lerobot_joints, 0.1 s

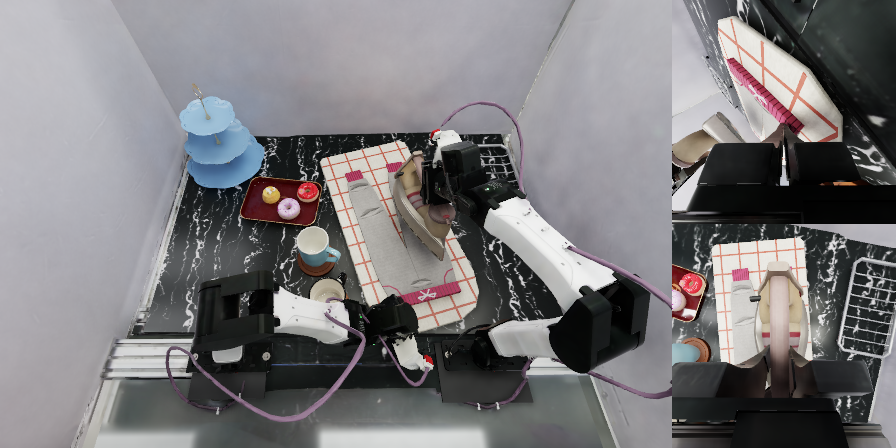R joints 22 79 65 -27 8 7, 362 -185 196, 75 14 -64, 19 -98 1, 26. L joints -84 104 52 4 -16 73, 119 -111 43, 34 -61 -71, -35 62 -70, 0. Camera -124 33 850, 51 2 -86, 0 -100 -3
{"right_j1.pos": 22.0, "right_j2.pos": 78.9, "right_j3.pos": 65.0, "right_j4.pos": -27.2, "right_j5.pos": 7.9, "right_j6.pos": 6.8, "right_grip.pos": 28, "left_j1.pos": -83.6, "left_j2.pos": 103.7, "left_j3.pos": 51.7, "left_j4.pos": 3.9, "left_j5.pos": -15.9, "left_j6.pos": 73.5, "left_grip.pos": 0}

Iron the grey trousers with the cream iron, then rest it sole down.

{"right_j1.pos": 25.1, "right_j2.pos": 88.7, "right_j3.pos": 73.4, "right_j4.pos": -26.2, "right_j5.pos": 9.9, "right_j6.pos": 8.6, "right_grip.pos": 0, "left_j1.pos": -83.5, "left_j2.pos": 103.8, "left_j3.pos": 51.9, "left_j4.pos": 2.9, "left_j5.pos": -15.2, "left_j6.pos": 73.2, "left_grip.pos": 0}
